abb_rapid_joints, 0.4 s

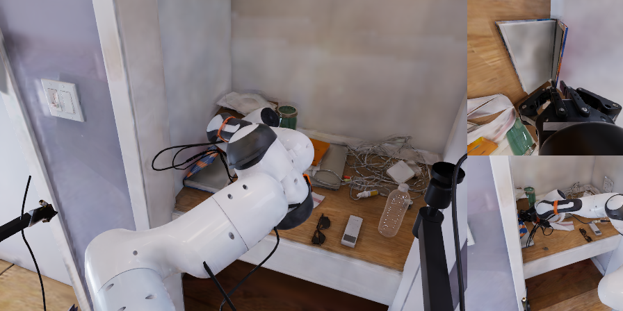R joints -35 69 58 -91 -22 161 11, 776 231 137, 35 66 -67, -6 73 68, 20. Camera -269 -311 889, 75 35 -56, 43 -90 0
MoveAbsJ [-35.4,68.6,58.0,-90.8,-21.5,160.7,11.3], vmax, fine, tool0;
g_MoveTo 19.9;

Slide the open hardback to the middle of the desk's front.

MoveAbsJ [-35.1,68.2,57.6,-90.8,-21.4,160.7,11.5], vmax, fine, tool0;
g_MoveTo 20.3;
